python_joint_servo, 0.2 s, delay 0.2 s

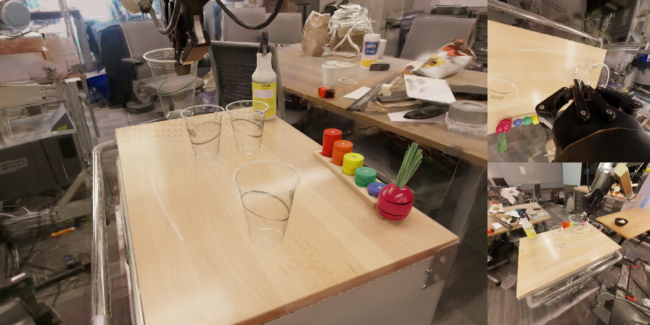R joints 10 -10 -12 -137 32 131 -3, 503 64 232, 14 42 -90, 28 85 44, 7. Camera 180 -361 334, 65 60 -47, 67 -74 -3
arm.servo_j([0.182, -0.178, -0.214, -2.385, 0.559, 2.279, -0.052])
arm.gripper.move(0.007)

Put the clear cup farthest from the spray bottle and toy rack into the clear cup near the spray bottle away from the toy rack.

arm.servo_j([0.211, -0.015, -0.175, -2.208, 0.538, 2.285, 0.051])
